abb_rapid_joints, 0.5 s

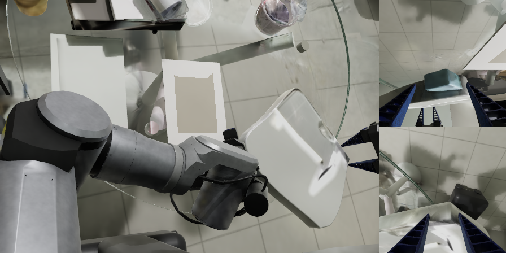R joints -6 -58 -11 -62 -70 88 -49, 211 -533 41, -2 18 -98, -94 -33 -4, 53. L joints -59 11 -92 -94 19 49 -129, 210 -207 29, 20 -54 -82, 97 23 9, 92. Camera 147 195 720, 19 -37 -91, -8 -93 36
T_ROB_R: MoveAbsJ [-6.0,-58.0,-11.3,-61.7,-69.7,88.1,-49.2], vmax, fine, tool0;
T_ROB_R: g_MoveTo 52.7;
T_ROB_L: MoveAbsJ [-58.9,10.6,-91.8,-94.1,18.7,49.2,-129.0], vmax, fine, tool0;
T_ROB_L: g_MoveTo 92.0;

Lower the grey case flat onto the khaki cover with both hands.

T_ROB_R: MoveAbsJ [-5.6,-56.8,-10.9,-62.8,-69.1,87.1,-48.5], vmax, fine, tool0;
T_ROB_R: g_MoveTo 45.0;
T_ROB_L: MoveAbsJ [-58.1,8.7,-92.3,-90.0,18.4,46.8,-128.6], vmax, fine, tool0;
T_ROB_L: g_MoveTo 79.8;
